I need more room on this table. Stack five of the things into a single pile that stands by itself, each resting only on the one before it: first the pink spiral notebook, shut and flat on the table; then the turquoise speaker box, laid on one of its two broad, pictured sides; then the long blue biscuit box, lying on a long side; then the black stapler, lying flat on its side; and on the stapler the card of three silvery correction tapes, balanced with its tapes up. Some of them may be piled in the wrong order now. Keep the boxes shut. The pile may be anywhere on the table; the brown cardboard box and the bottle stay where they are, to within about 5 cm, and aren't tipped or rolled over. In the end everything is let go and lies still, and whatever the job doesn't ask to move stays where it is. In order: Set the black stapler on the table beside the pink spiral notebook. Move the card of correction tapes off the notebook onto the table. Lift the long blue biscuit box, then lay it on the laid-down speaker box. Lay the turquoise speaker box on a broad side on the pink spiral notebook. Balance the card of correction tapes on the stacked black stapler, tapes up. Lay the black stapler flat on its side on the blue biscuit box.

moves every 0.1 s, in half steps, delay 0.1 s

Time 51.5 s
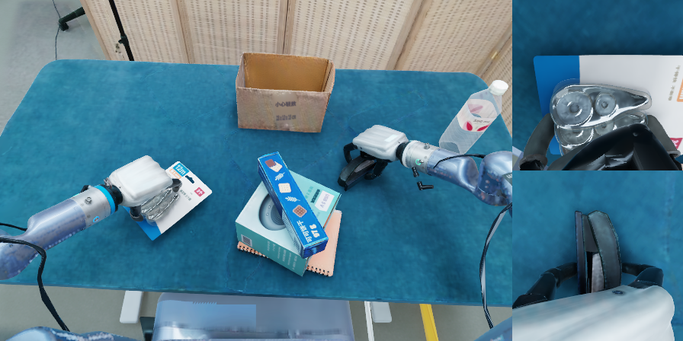C556 R563668369486599490441500580048e602591281 L447659337513598489568499573082e391564285

R500502497499500502460
R500502497499500502460
R500490500
R500478500
R501454498
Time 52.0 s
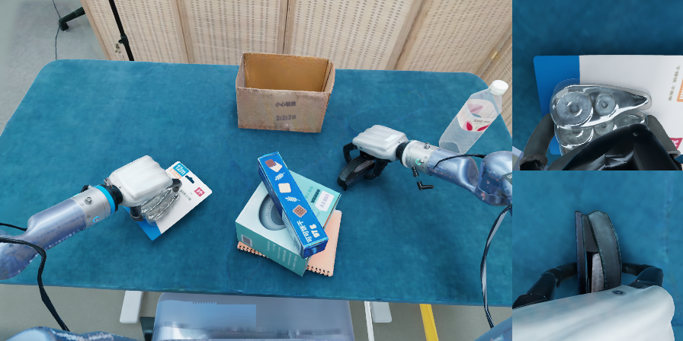C556 R563667369485598490441500580048e603590281 L447659337513598489568499573082e391564285

R503438500
R503458500
R503486500
hold
hold
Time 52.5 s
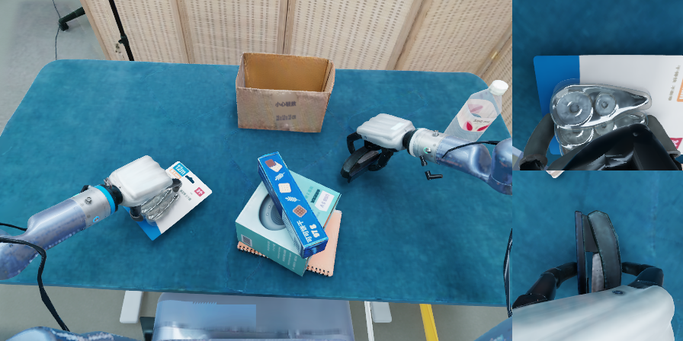C556 R563658369485598490441500580048e607582280 L447659337513598489568499573082e391564285

hold
R489462485500498500490
R475424471500494500490
R461412459501488498490
R455420451498486499490
R447428445497482500490
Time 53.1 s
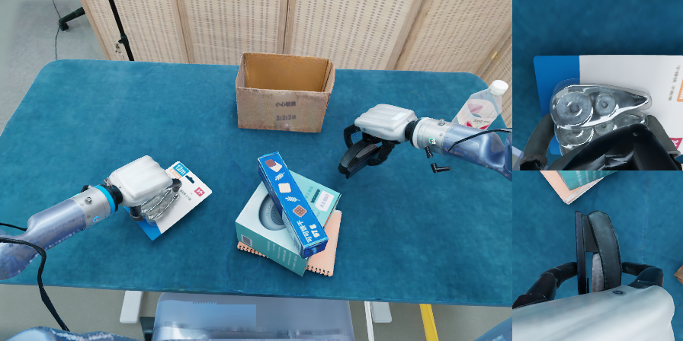C556 R557644362485598488437500578048e612571278 L447659337513598489568499573082e391564285

R444430445500480500490
R435436443500480500490
R431442442500480500490
R436456449501482498490
R444468455501484498490
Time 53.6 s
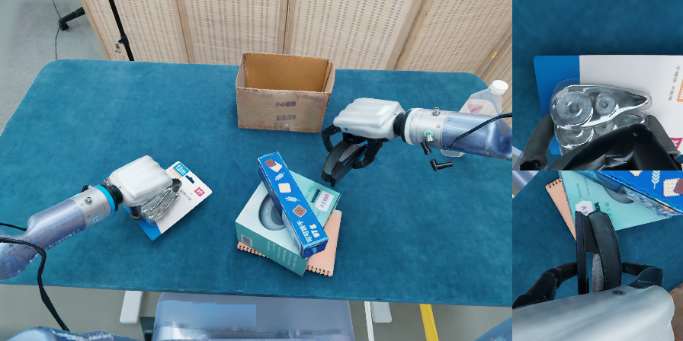C556 R541629348487598485425500566048e614555276 L447659337513598489568499573082e391564285

R448474462503486500490
R447480461504488498490
R442484460503488497490
R442486460503486497490
R449502468503488500490
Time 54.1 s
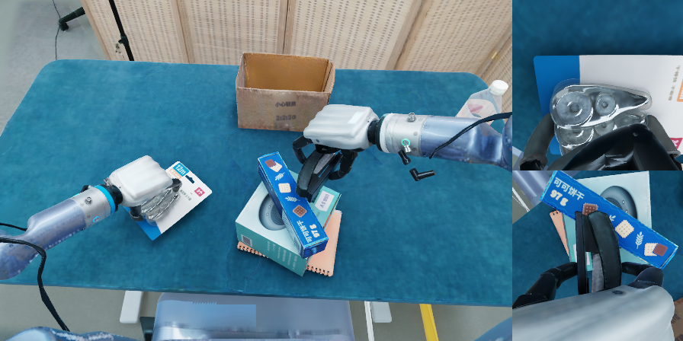C556 R527623337490598485418500557048e611548279 L447659337513598489568499573082e391564285

R458514472501492498490
R465518476
R470514480500496500490
R477512486502496501490
R485514493
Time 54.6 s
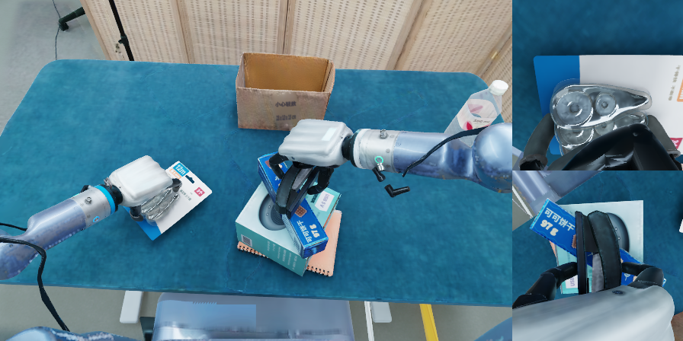C556 R519626331491598485415500553048e608546284 L447659337513598489568499573082e391564285

R494514498
R497516500
R500516503
R500514503
R500512503
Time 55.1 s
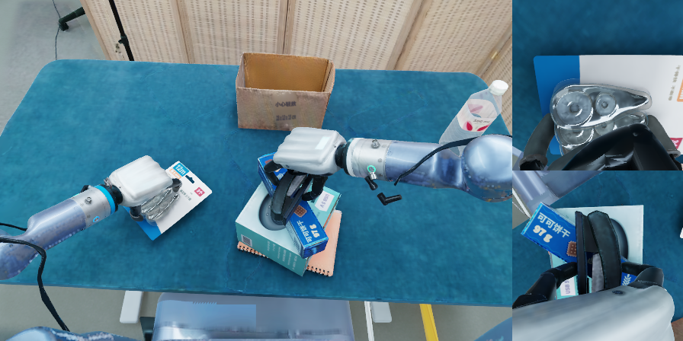C556 R517629330491598485415500552048e608550286 L447659337513598489568499573082e391564285

R500512503
R502508501
R503504503
hold
hold
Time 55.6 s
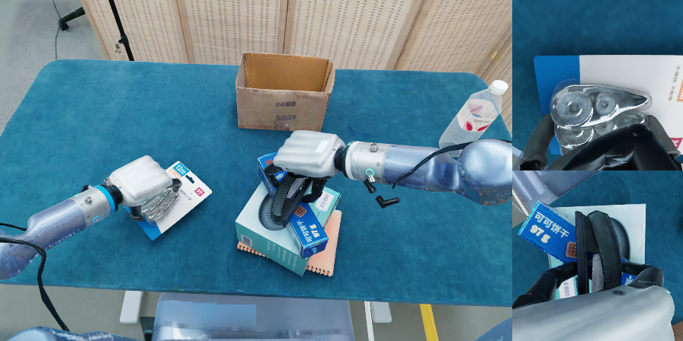C556 R517631330491598485415500552048e608552286 L447659337513598489568499573082e391564285

hold
hold
R499498502500500500526
R499498502500500500526
R500490503500500500521 L509470502
R502482504500500500506 L519442503
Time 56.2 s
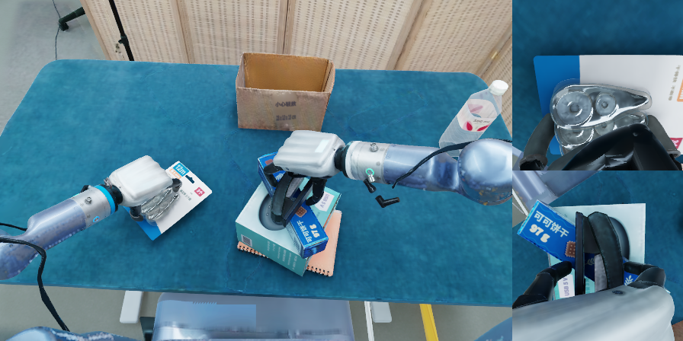C556 R517631330491598485415500552062e608551286 L447658337513598488568500573082e391562286

R500478503 L523430506500502500490
R502466501500498500514 L539426506497506497490
R503450503500498500514 L558416509497510497490
R529454509500502500509 L563428509497510495490
R553466508501504498500 L556446505494508492490
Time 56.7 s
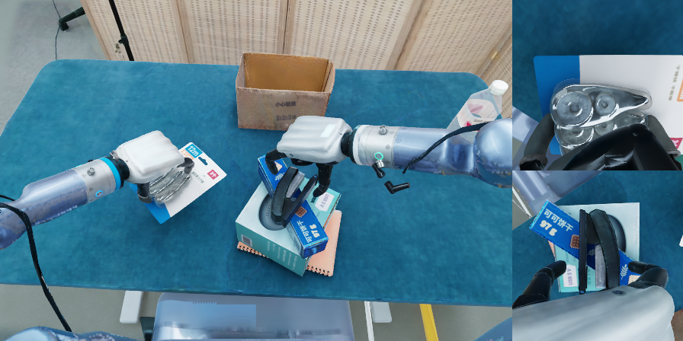C556 R519623332490598485415499552074e608545283 L458640339514598486572499570082e393547288

R568474510498506499500 L553454502492508491490
R568476510500510500500 L558454502495510491490
R570480509500514500500 L561460499496510492490
R570484507498514499500 L562462497495510491490
R572484508498516499500 L565466497495512493490
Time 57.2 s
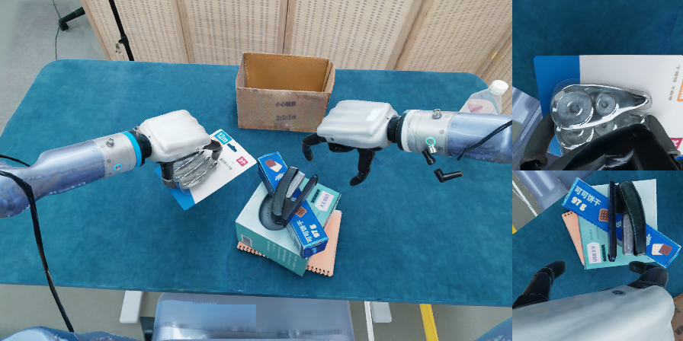C556 R535616334490598486419500559074e615544269 L472628339521596480577496564082e398539292

R572486508500518500500 L567470498500512497490
R572486508500518500500 L570474494501512498490
R570484507500516500500 L572478492503512503490
R570480507500514500500 L573482491506514505490
R569478505500512500500 L573484491505512507490
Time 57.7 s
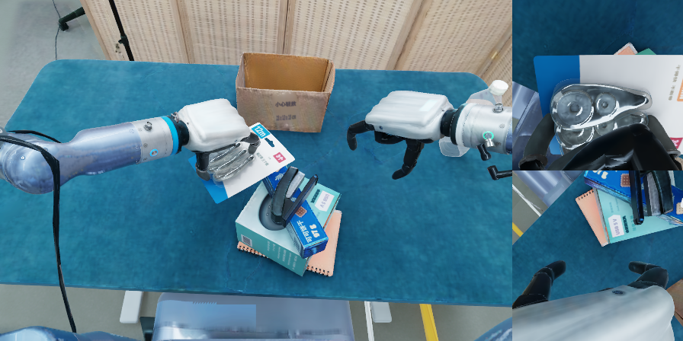C556 R552612336488599488428500569074e617543257 L489621338519596480583495555082e408535299

R565470507500506500500 L574488486505512507490
R560462506 L574490484506512508490
R560458506 L572494479505514509490
R536476501 L565502476502512507490
R511492499 L553510474502508504490
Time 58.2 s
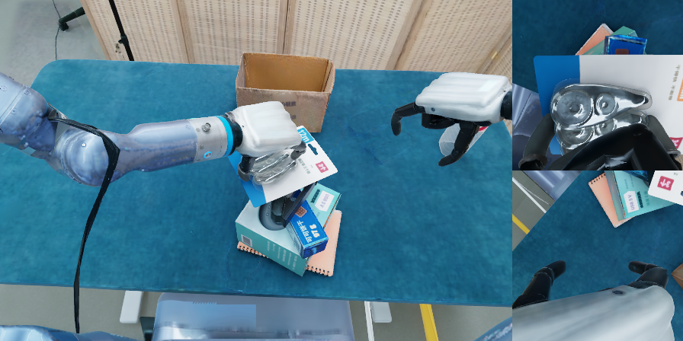C556 R568604338487599489431499572074e618543250 L508618335510598483589499545082e425530307

R498500496 L541514477500506503490
L532510480502506501490
L524508486
L514504493
L505510497
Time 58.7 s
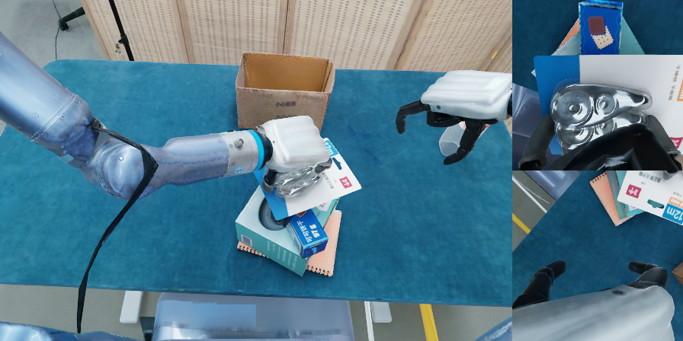C556 R568604338487599489431500572074e618543250 L516620330508599485591499541082e435532311

L500516500
L498520499
L499518502
L499514502
L499512502
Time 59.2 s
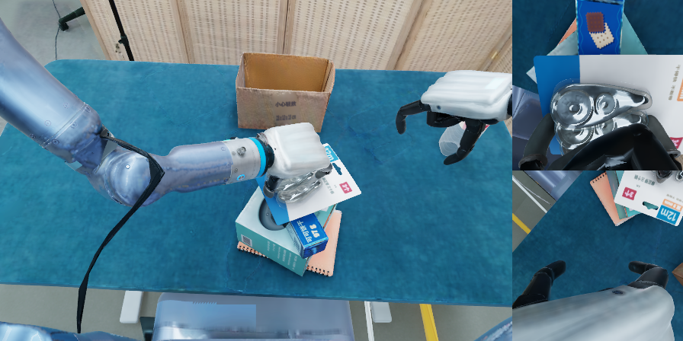C556 R568604338487599488431500572074e618542250 L517624329508598484591500541082e436535312

L499512502
L500510500
L500504500
hold
hold
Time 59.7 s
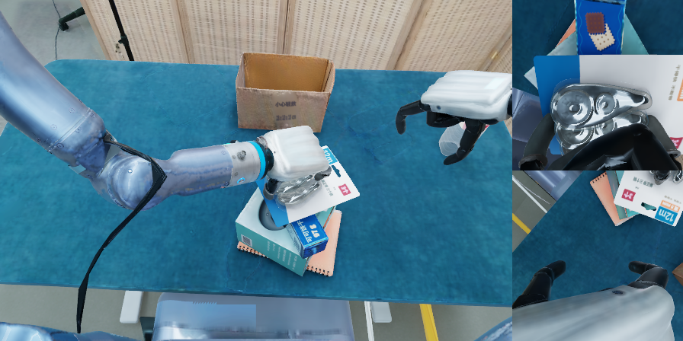C556 R568604338487599488431500572074e618542250 L517625330508598484591500541082e436537313

hold
L499500502500500500525
L499500502499500502525
L499488502499500502522
L499476504500500500506
L498458506
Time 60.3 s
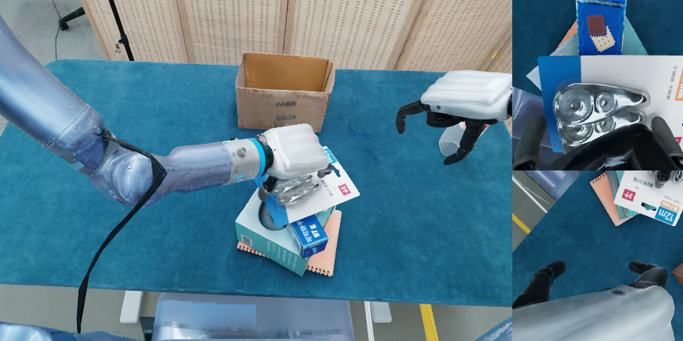C556 R568604338487599488431500572074e618542250 L517624330507599484591500541097e436534312

L496448507
L479454525500496500500
L461466538500490500500
L450472547499488502500
L449474546500484500500
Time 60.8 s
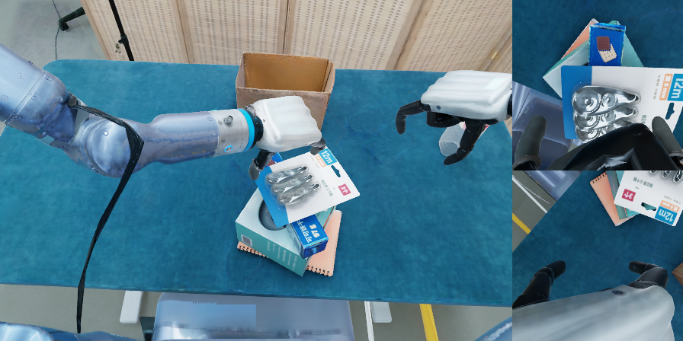C556 R568604338487599488431500572074e618542250 L511614336508598484589500545097e430525306

L446476546500480500500
L443480543499478502500
L464488527499488502500
L465488526500490500500
L456482534500488500500
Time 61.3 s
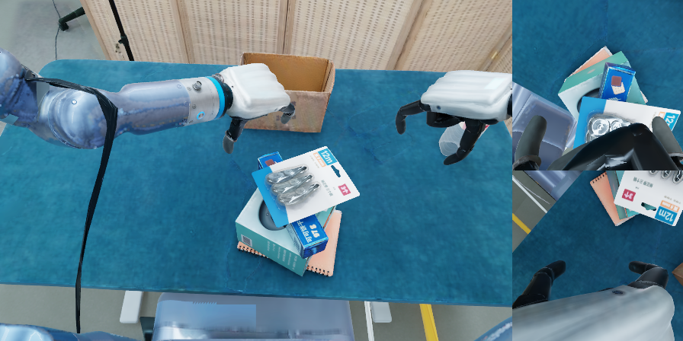C556 R568604338487599488431500572074e618542250 L500609346510599486582500557097e423520300

L450478544500484500500
L467486527500490500500
L460470532
L443450546
L454462540
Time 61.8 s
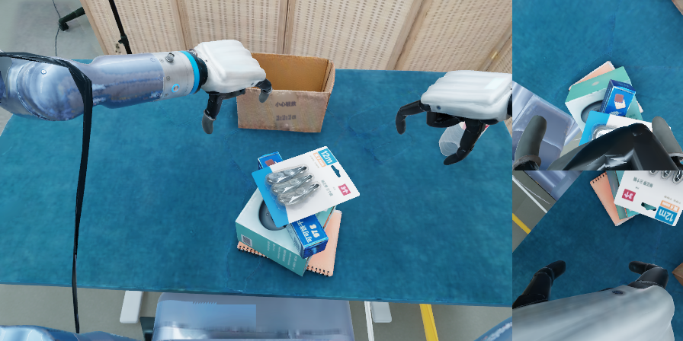C556 R568604338487599488431500572074e618542250 L489602355512598486578500563097e417518294

L482492509
L502502494
L501500498
hold
hold
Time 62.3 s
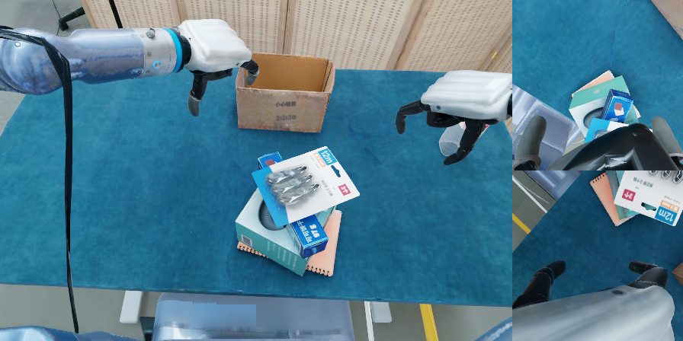C556 R568604338487599488431500572074e618542250 L486599358511599487578500563097e413518291

hold
hold
hold
hold
hold
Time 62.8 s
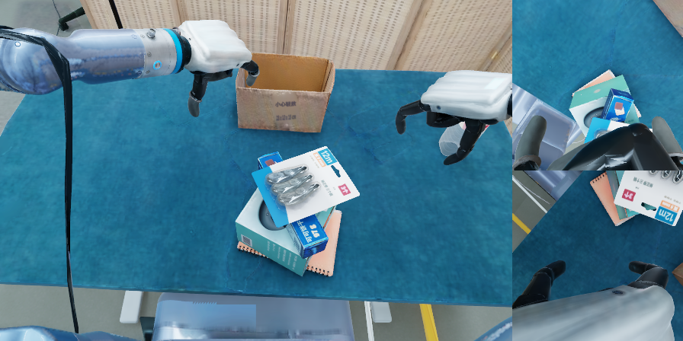C556 R568604338487599488431500572075e618542250 L486599358511599487578500563097e413518291

hold
hold
hold
hold
hold
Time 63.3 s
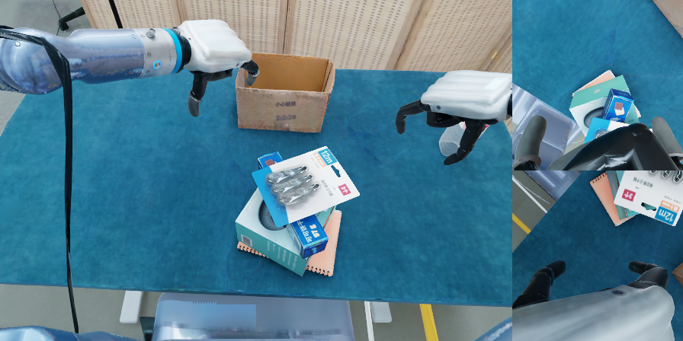C556 R568604338487599488431500572075e618542250 L486599358511599487578500563097e413518291

done
